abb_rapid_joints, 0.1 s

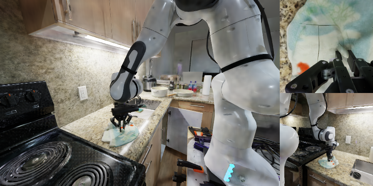R joints 11 16 -10 -137 6 153 38, 504 0 30, 1 1 -100, 66 76 1, 16. Camera 164 442 392, 42 -88 -24, -90 -43 -2
MoveAbsJ [10.7,15.8,-10.1,-136.9,5.9,153.2,37.9], vmax, fine, tool0;
g_MoveTo 15.6;

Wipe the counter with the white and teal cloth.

MoveAbsJ [15.1,9.6,-10.4,-146.3,2.7,155.9,44.1], vmax, fine, tool0;
g_MoveTo 0.0;
